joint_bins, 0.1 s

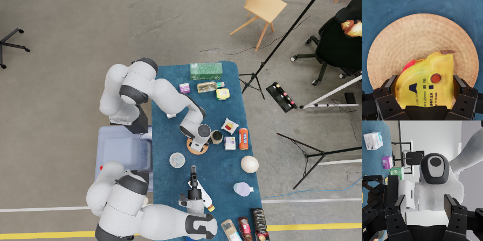R joints -13 17 -13 -134 70 74 71, 426 -183 244, 1 100 2, 2 -2 100, 51. L joints -14 26 -12 -127 12 152 39, 490 2 28, 0 0 -100, -87 49 0, 67. Camera 357 -209 1258, 2 29 -96, 100 -6 0

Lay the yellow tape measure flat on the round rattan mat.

128 128 128 128 128 128 128 153 128 128 128 128 128 128 128 81
